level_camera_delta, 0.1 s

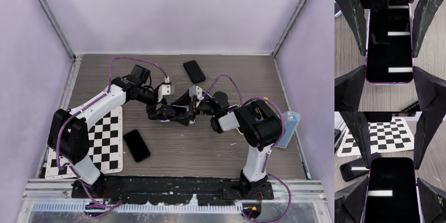R 5 813 468, -100 -5 3, 3 2 100, 75. L -28 802 469, 79 62 -3, -2 -3 -100, 71. Camera 956, -2 87 50, 100 2 0

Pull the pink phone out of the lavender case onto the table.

R500501500500499500460 L505490500500500508484
